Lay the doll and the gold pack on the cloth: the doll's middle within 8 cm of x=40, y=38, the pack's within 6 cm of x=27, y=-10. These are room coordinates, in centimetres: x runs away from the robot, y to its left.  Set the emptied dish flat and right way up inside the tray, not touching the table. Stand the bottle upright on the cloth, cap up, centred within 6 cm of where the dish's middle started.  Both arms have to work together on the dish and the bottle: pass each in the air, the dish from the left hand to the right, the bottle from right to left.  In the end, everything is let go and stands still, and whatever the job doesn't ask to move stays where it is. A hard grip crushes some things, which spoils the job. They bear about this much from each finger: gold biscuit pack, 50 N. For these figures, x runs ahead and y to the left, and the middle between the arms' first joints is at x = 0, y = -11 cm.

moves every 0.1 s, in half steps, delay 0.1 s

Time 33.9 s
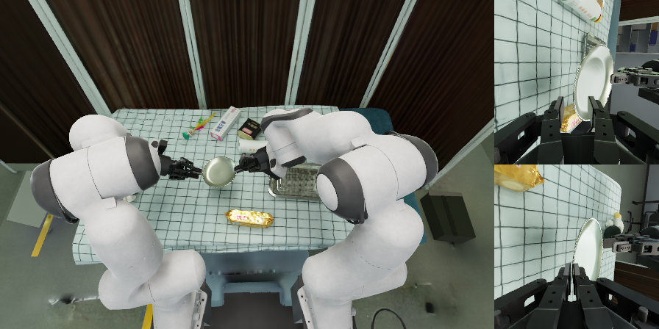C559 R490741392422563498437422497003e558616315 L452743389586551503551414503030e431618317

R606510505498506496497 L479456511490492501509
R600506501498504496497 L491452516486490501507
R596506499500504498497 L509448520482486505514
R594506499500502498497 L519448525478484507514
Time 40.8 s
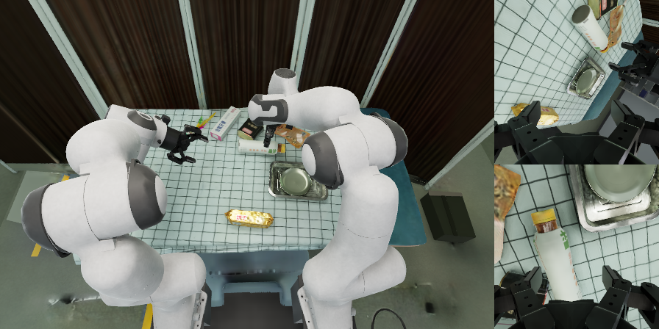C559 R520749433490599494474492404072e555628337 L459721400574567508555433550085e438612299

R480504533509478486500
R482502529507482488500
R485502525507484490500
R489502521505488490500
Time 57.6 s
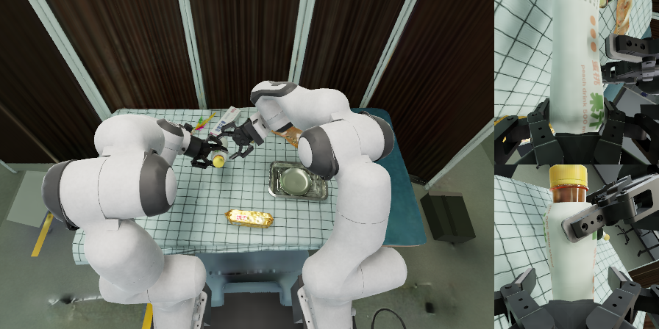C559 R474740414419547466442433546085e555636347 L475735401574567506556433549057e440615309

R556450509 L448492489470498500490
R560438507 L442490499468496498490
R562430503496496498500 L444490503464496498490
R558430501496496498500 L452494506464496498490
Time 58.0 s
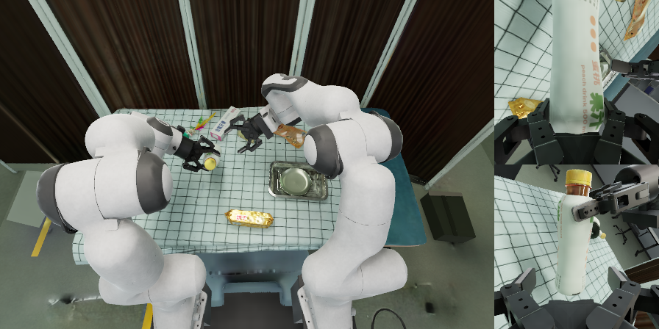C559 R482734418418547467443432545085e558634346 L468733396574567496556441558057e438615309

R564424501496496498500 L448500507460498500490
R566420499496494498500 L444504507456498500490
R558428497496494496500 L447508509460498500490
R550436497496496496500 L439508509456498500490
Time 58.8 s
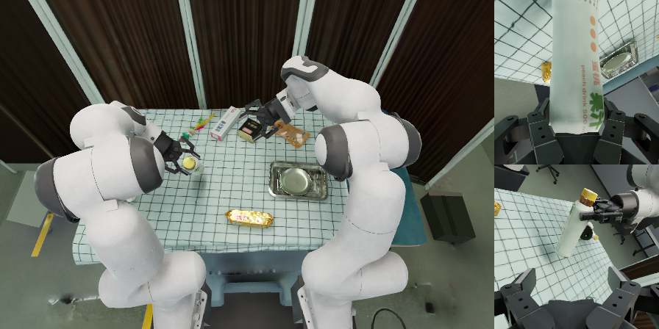C559 R496719422418547467443432545085e563629341 L449729389575559471555468577057e432619318

R507488484496494498500 L414508504440500499490
R507488484496496498500 L422518506444500499490
R507488486496496498500 L429528508448502499490
R507488488 L449550513460502500490
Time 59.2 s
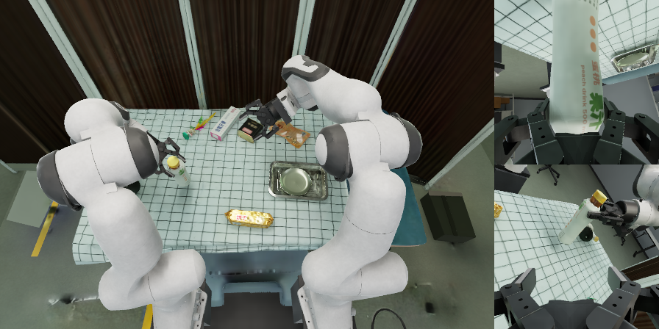C559 R496719421418546466442432545085e563629340 L437728385576549458554488584057e427624327

R506490492 L467568516470502500490
R504492496 L485574517480502501490
R504496498 L495570518486502499490
L497558516490502499490
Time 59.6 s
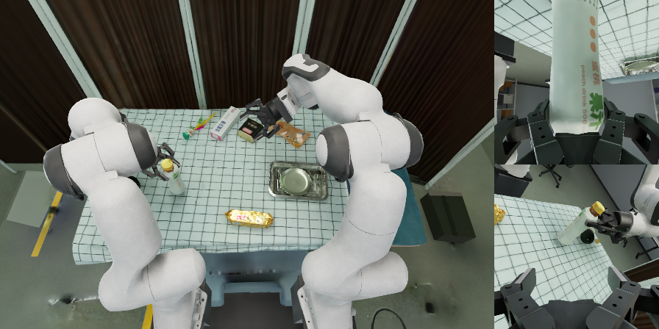C559 R497717420419547464441433545085e564629340 L431735385576543452554498584057e423631335

L499548518494502500490
L499536520
L499530520
L499526520
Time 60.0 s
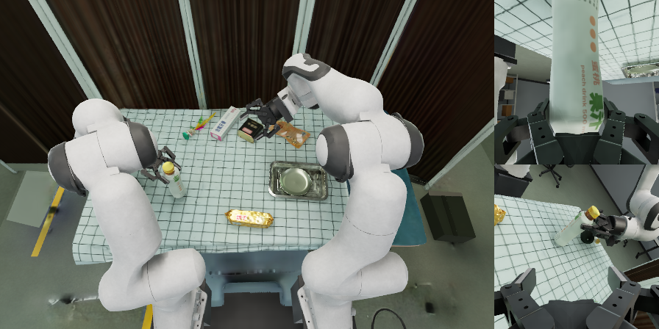C559 R497717420419547464441433545085e564628340 L431739385577542451554501584057e422634338

L501524518
L501524518498502502528
L501524516498502502528
L501522514498502500528
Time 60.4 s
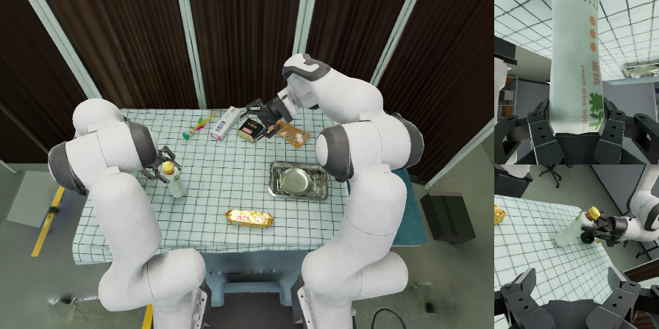C559 R497717420419547464441433545085e564628340 L431739385576542451554501584060e422634339

L503520510498500500521
L504518506498500500512
L502514502
L502508500
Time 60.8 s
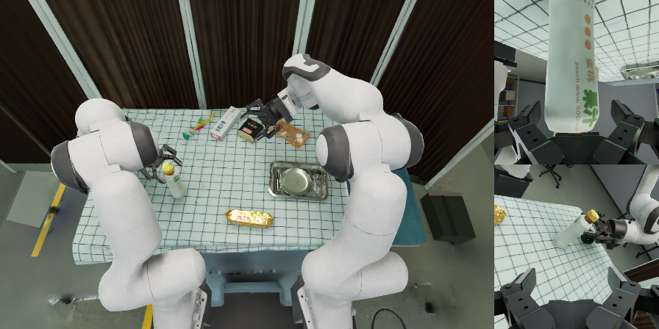C559 R497717420419547464441433545085e564628340 L431741387576542450555501584085e422636341

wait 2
L502496502
L502496502
L502496500
L502496500
L481486513
L461474526
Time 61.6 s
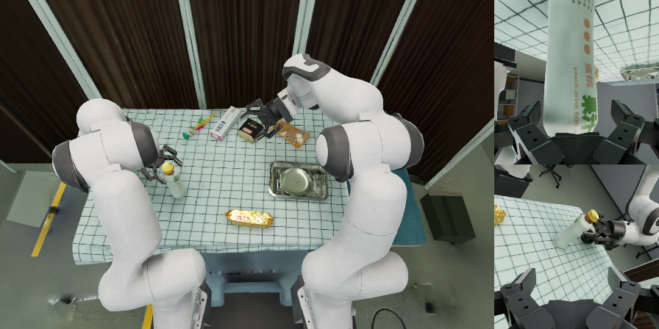C559 R497717420419547464441433545085e564628340 L431742387576541450555501584085e422637341

L442458535
L434450539
L444464529
L453468520
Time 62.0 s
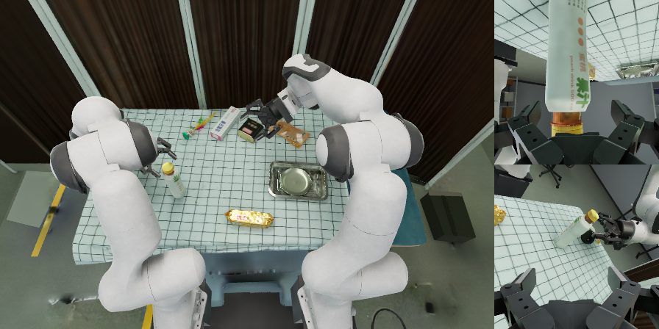C559 R497717420419547464441433545085e564628340 L425736392576543452553500585085e420637341

L463474512494502500500
L470474508494504500500
L472476507494504500500
L474480505494504500500
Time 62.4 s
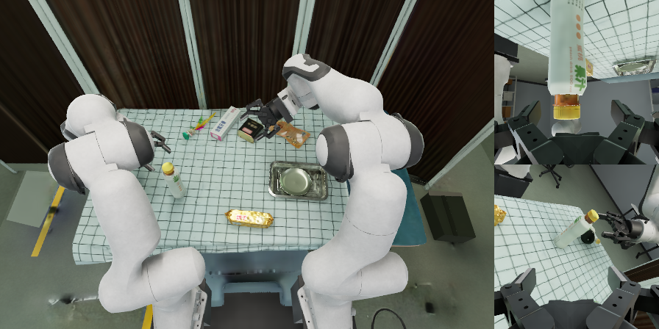C559 R497717420419547464441433545085e564628340 L421730395577543452553500585085e419638341

L476486501
L476490499
L476490499
L476490499
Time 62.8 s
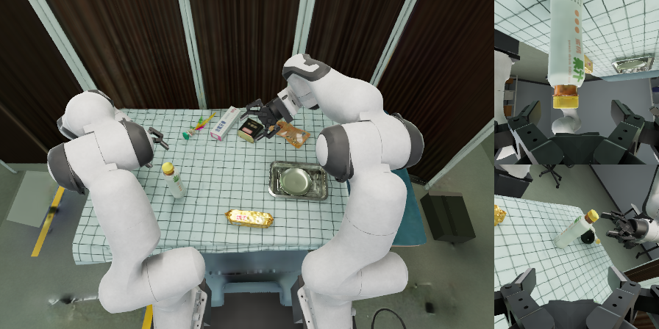C559 R497717420419547464441433545085e564628340 L420727397577542452553500585085e418638342

L476488499
L478492497
L480496495
L482500493
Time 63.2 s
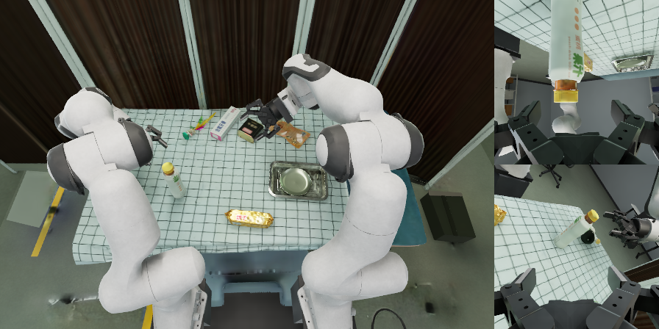C559 R497717420419547464441433545085e564628340 L419725397577542452553500585085e418639342

L484504493
L486504493
L490504495
L494502498
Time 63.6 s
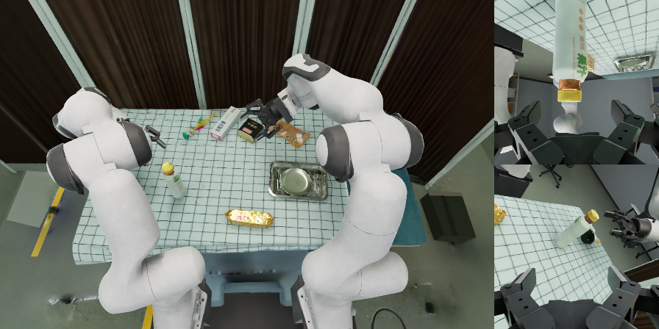C559 R497717420419547464441433545085e564628340 L417725397576541450554502584085e417639342

hold
hold
hold
hold
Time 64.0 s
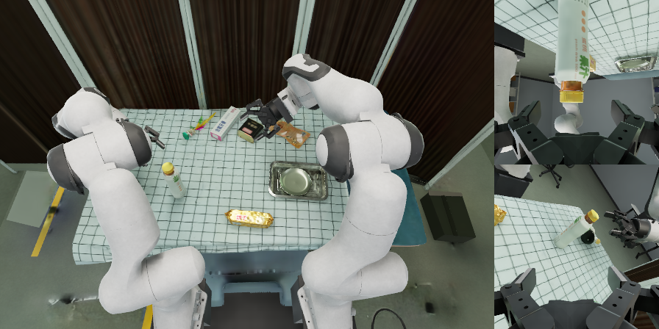C559 R497717420419547464441433545085e564628340 L417726396576541450554502584085e417640343

hold
hold
hold
hold
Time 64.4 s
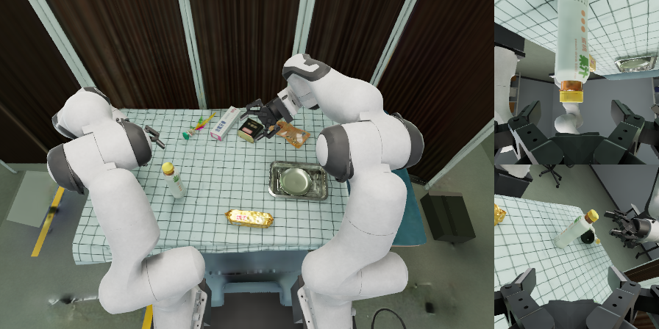C559 R497717420419547464441433545085e564628340 L417725397576541450554502584085e417640343

hold
hold
hold
hold
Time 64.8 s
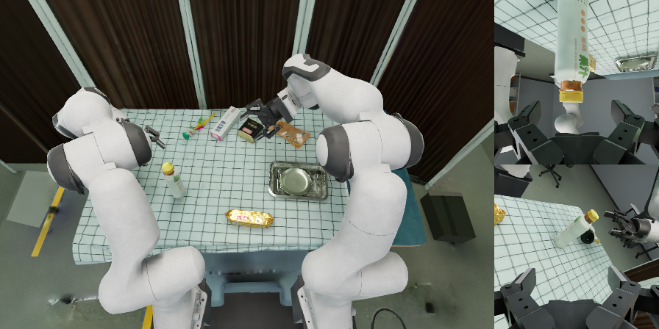C559 R497717420419547464441433545085e564628340 L417725397576541450555502584085e417640343

hold
hold
hold
hold
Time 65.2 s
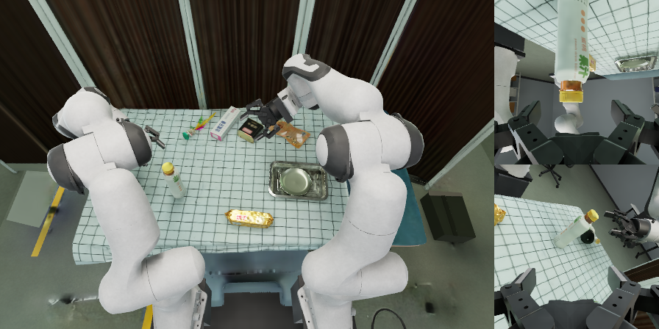C559 R497717420419547464441433545085e564628340 L417725397576541450555502584085e417640343

done
